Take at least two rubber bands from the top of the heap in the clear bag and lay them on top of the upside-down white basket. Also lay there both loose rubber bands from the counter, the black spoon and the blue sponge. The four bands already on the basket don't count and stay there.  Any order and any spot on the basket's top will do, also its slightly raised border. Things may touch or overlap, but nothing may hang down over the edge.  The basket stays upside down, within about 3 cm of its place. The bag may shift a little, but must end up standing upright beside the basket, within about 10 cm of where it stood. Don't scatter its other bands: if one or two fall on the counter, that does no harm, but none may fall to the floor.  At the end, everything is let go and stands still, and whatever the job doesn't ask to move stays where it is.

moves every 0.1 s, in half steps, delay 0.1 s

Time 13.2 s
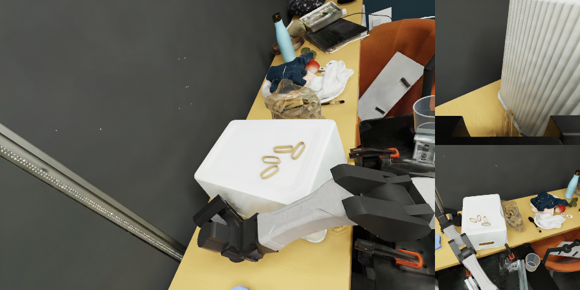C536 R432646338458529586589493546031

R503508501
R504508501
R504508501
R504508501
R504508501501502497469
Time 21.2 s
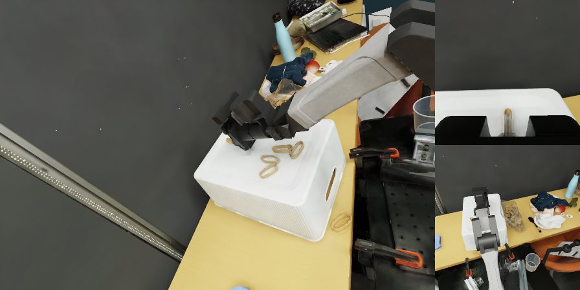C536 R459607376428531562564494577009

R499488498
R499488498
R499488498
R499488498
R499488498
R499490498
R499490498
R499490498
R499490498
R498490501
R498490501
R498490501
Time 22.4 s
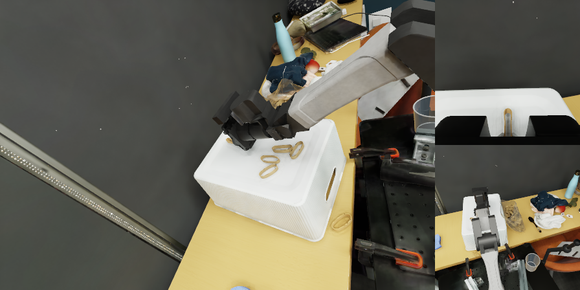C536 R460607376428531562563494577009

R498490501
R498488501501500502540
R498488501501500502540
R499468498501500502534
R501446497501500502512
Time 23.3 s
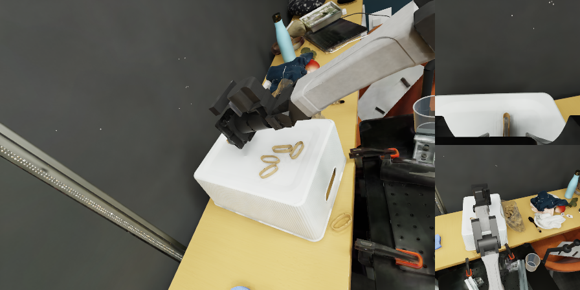C536 R463597373427532561563494578048

R557480443497488492500
R562516439496488487500
R559534438494488483500
R557534437495486485500
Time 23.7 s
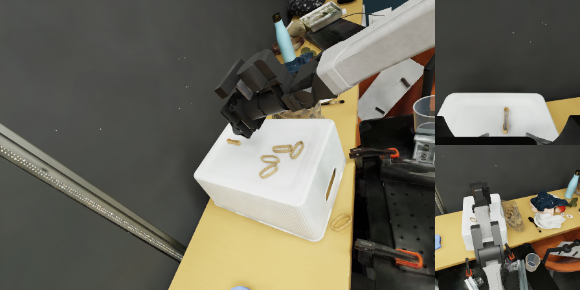C536 R473588366425532558559493580048

R556524435496486489500
R556516433497486491500
R554512435497486492500
R552512436497486492500
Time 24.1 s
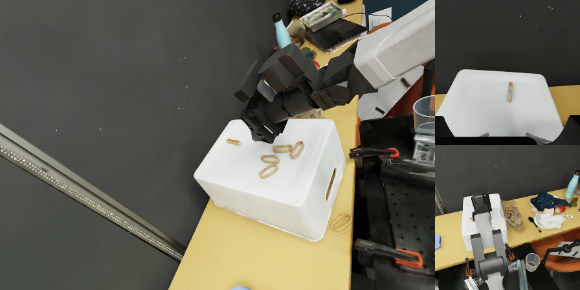C536 R484591356424538553554492584048

R554518435497484492500
R555520437497484492500
R557522437497484492500
R555520437497484492500
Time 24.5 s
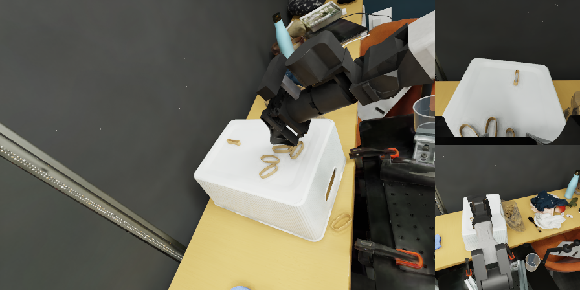C536 R494590346421539548549492587048

R554522435497484492500
R554524435497484492500
R556528435496484493500
R557534437496484493500
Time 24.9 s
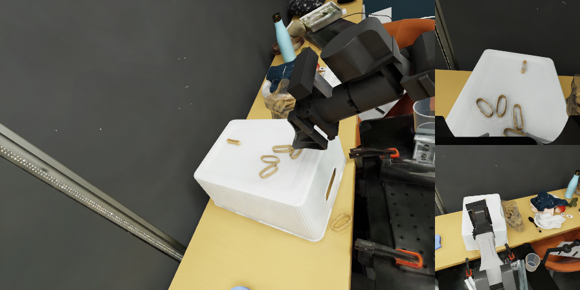C536 R505590337419540542543492590048

R555540437495484491500
R553548438495484491500
R547562440494482489500
R542572444494480487500
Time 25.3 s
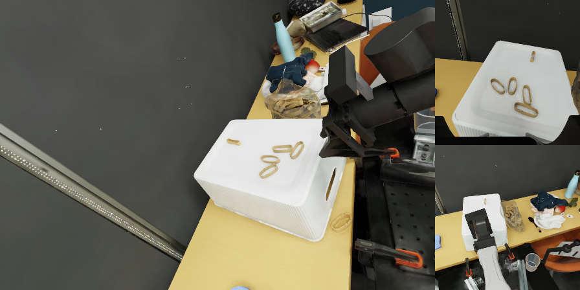C536 R515593327416540536536492593048

R530586450494480487500
R519592456494478487500
R509594463492478488500
R499586471493478492500
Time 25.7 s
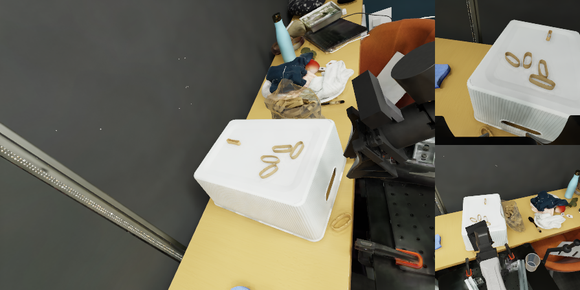C536 R522606320416548527527494596048

R490580476494480496500
R489582479495480497500
R489556487498486501500
R488546489499488503500
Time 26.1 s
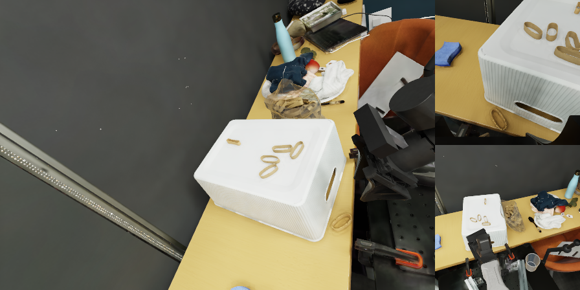C536 R524620314417554516517498598048

R484536495499490504500
R486542496499490503500
R491536497498492501500
R487530500501494502500
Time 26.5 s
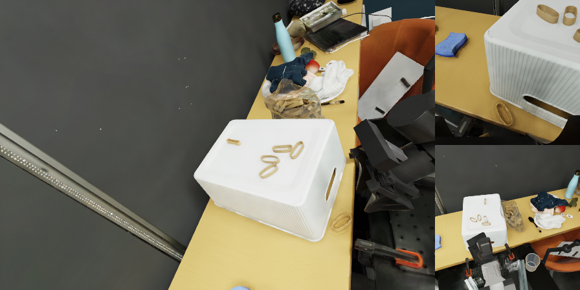C536 R523627312417555511512500599048

R484524501501496504500
R484526501
R485526499
R485522501501496502500
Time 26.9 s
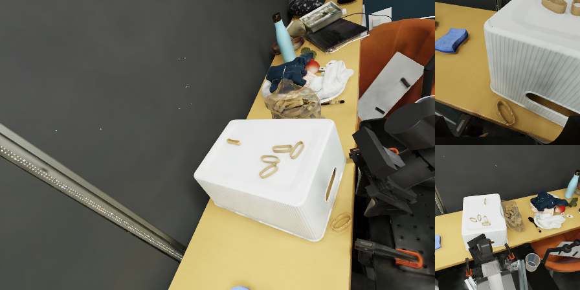C536 R523631312417555509511500599048

R485520501
R487522498
R489522497
R491518497
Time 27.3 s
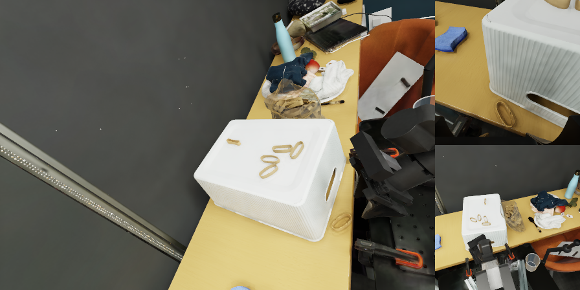C536 R521633313417555509510500599048

R491512497
R493508498
R495510497
R497512497
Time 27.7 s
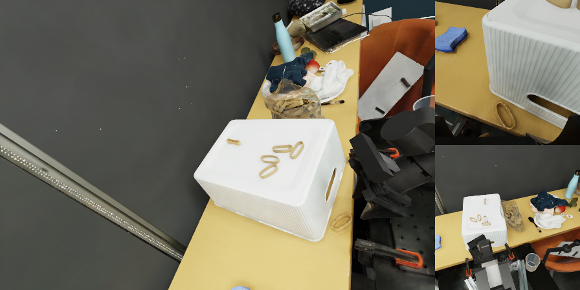C536 R521633313416554509510500599048

R497512497
R499512496
R499506498
hold
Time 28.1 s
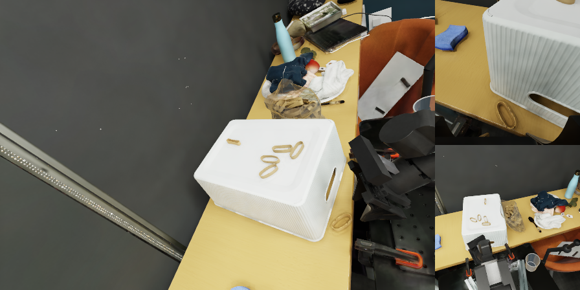C536 R520635312416554508509500600048

hold
hold
hold
hold
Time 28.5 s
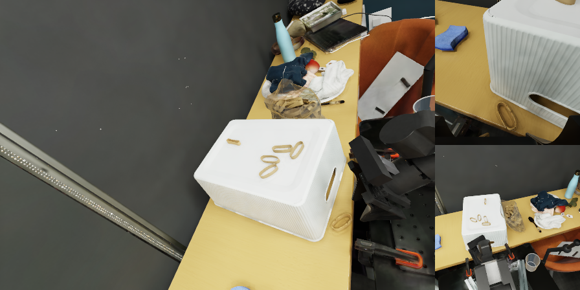C536 R520635312416554508509500600048

R485506501
R471510501
R459514503
R449502511
R443496519503504509500
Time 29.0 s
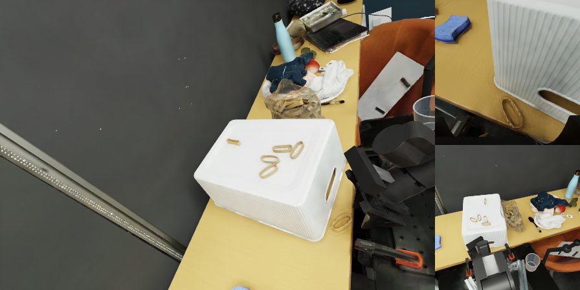C536 R519640310419558505507501600048

R447496518501506510500
R459494516501506510500
R466496513501506508500
R470496512503504508500
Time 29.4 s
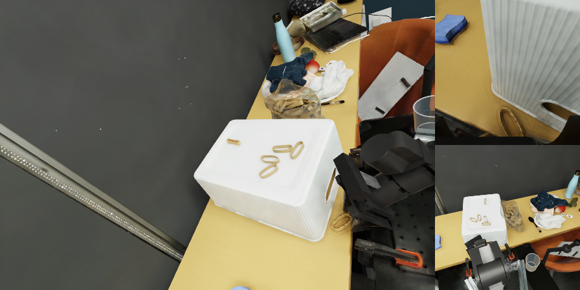C536 R514643311418557505507501600048

R473498513503504508500
R477494512503504508500
R477494512501506508500
R477496512501506508500
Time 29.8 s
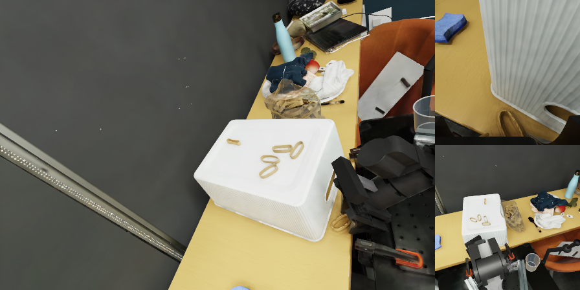C536 R512645311418557505506500600048

R480498509500504506500
R480498509501504504500
R480496509502504506500
R482494510501504504500
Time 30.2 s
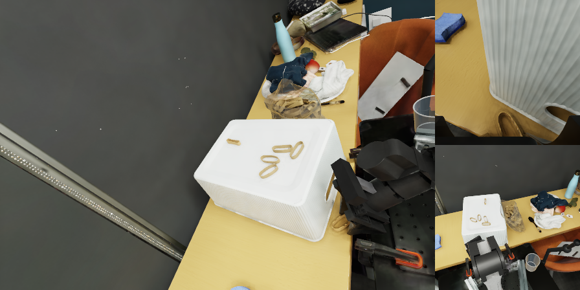C536 R511646312417556506507500600048

R486494509499504504500
R488494508
R488494508
R490494508
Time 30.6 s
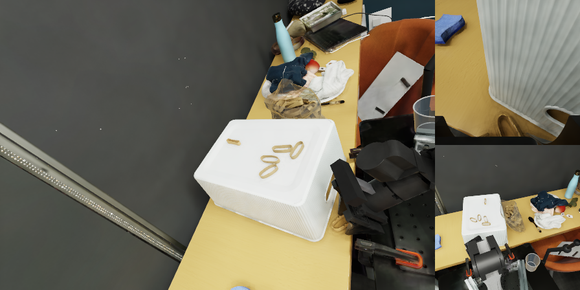C536 R511646312417555506507500600048

R490494508
R490494508
R494496506
R497498505
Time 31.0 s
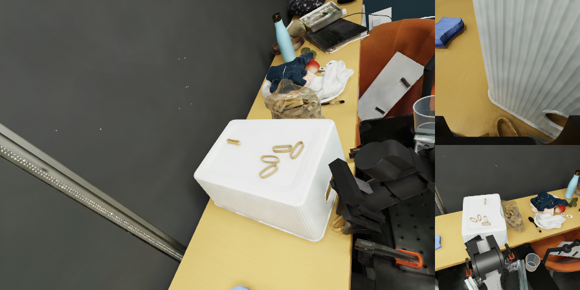C536 R509646312416554506507500600048

hold
hold
R501500502500500500460
R500500500500500500460
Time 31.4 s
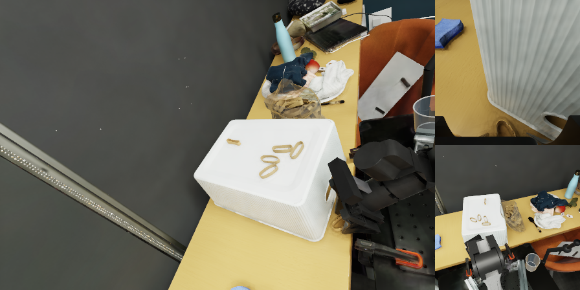C536 R509646312416554506508501600041

R500500500500500500467
R500500500500500500480
R500500500500500500480
R500500500500500500480
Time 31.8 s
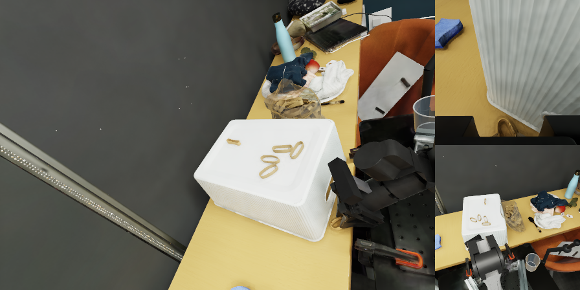C536 R509646313416554507508500600021

R515482499
R527462499
R542442505
R554432509499500503490
R566444509496500499490
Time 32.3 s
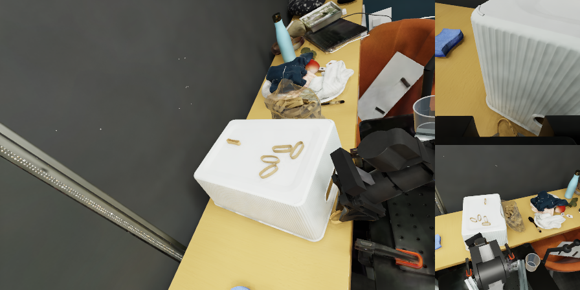C536 R511637314414550509510499599021

R575460502492498494490
R577468497491496492490
R574468494491494492490
R566464495492492494490
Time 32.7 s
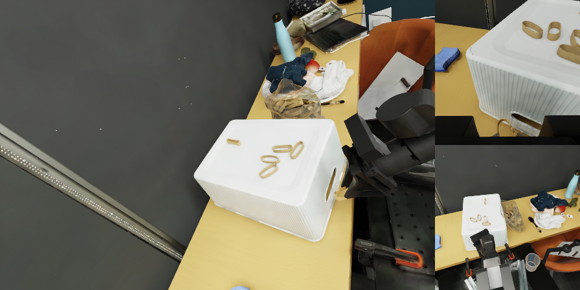C536 R518624320412545513515500599021

R555458494492492494490
R537448498492490494490
R522434501495490497490
R512428504497490497490
